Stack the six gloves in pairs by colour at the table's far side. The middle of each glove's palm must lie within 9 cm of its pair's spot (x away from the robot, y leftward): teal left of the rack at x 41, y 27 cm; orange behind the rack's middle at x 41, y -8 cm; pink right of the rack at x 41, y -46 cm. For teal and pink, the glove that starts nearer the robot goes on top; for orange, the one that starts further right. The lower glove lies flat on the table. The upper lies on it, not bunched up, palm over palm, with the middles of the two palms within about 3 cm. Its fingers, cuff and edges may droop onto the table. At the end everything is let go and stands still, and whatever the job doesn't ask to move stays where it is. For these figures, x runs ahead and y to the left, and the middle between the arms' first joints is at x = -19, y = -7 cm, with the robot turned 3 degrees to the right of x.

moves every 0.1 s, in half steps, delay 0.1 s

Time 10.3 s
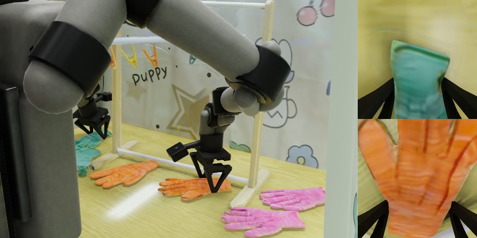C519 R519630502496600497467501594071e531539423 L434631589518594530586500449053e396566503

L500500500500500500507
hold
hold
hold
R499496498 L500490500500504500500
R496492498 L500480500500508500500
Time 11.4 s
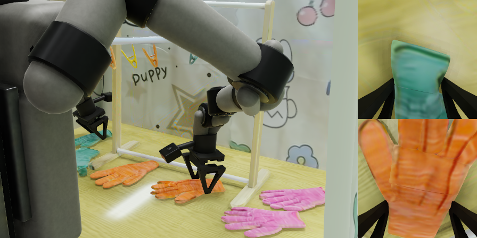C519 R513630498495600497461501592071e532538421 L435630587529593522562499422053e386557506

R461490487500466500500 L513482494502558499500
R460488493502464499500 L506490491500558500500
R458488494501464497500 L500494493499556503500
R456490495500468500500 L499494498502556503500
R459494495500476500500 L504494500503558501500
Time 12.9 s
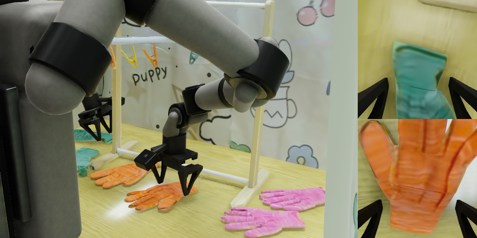C519 R496628495498600496429501570088e531537423 L440629584532594489465501406072e391549510

R498502497
hold
hold
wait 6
R500494500 L498492501
R502488499 L498484501
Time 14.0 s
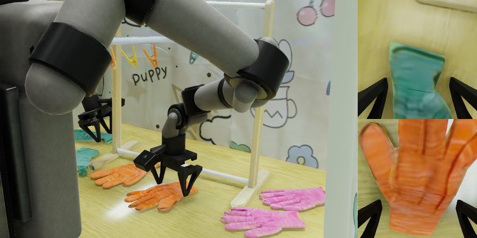C519 R496629494497600496428501570089e531537423 L440630583532594488464500407073e390549510

R509476496499500503500 L494468502501490502500
R520466494498502504500 L491456501501482502500
R550458485498504508500 L489454502503470501508
R573452477501506513500 L481464500504460502508
R599466465504508514500 L481476493504454502505
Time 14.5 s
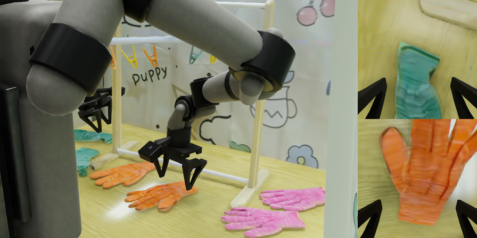C519 R499622492491600496428496569089e532533419 L440620583534594494480501402077e382545509

R608480457504508514500 L484486489504450502500
R610490453507508507500 L482496483502448503500
R606492451511506502500 L484500482500448504500e480528484
R605500449514506496500 L480506477502446506500e486546483
R608502450515510490500 L480512472504446507500
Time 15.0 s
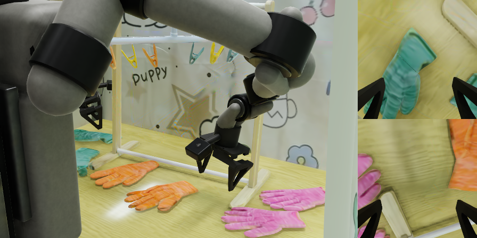C519 R524617482483598505431485571089e535524407 L436616580530595512527504404079e374547506

R609502456514512484500 L486520459505454504500
R610502465513514480500 L487524454506458501500
R611502488513522475500 L482520450508460495500
R615504502509530473500 L482520443511462488500
R611504521503536472500 L483524421511464481500
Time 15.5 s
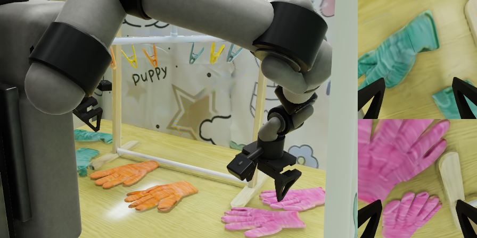C519 R551618474501598518439487578089e535521398 L431616573522592533563512424079e373566495

R605504535499538472500 L484526405512462474500
R577502546498532478500 L489528398507464474500
R552502545498528482500 L493528397501466476500e542582359
R535502537499524487500 L494520421499472484500
R527502528499518491500 L495514444498478489500
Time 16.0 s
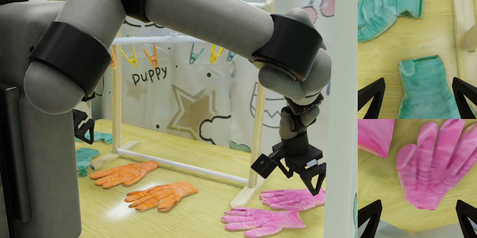C519 R573619482527595513461499592089e536525403 L429619551527584548584503446079e378591464

R516500514498510497500 L497506473497488495500
R508500505 L493502493499494498500
R504500500 L491502504
R504498500 L495500503
R504498500 L494502502
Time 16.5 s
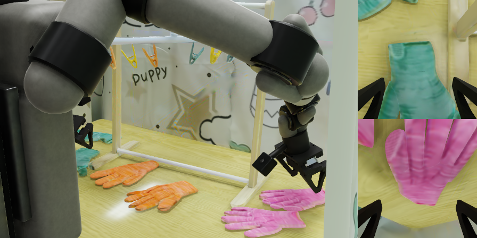C519 R575619485530595510466501594089e536527406 L429620545528583548588499452079e383595456

R504498500 L494502502
L494502502
L497500502
hold
hold
hold
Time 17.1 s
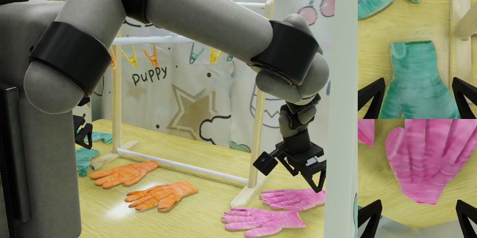C519 R575619485530595510467501594089e536528407 L428621545527583548588499453080e383595456

R510504505 L503504512501498502500
R521508510 L508508523501496502500
R524522515500496500500 L515518535502494499500
R524534518501494502500 L519526540503492498500
R511542514 L512534530502494499500
R500542507 L508536516
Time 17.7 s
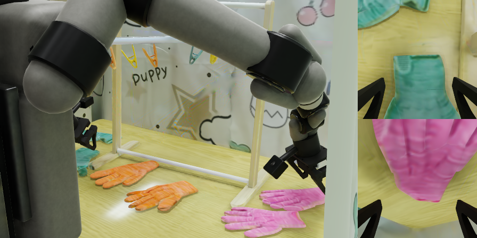C519 R582623487531594510468501595089e535532412 L430625552523583551590501457080e386595459

R492532505 L504528507e512504492
R493520504 L504518500e512506490
R497512502 L509514496
R498512501 L508518495
R497510499 L505516497
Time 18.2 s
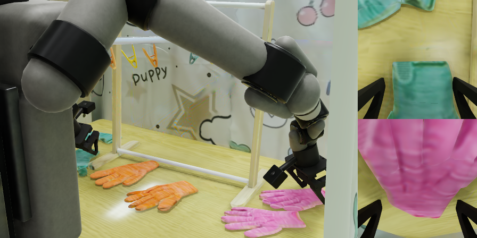C519 R582629488531595510467500594089e535536415 L430629554522582553591502459080e388596458

R497506499 L504510495
L504510495
L504508495
L504508495
L504510495
L502506496
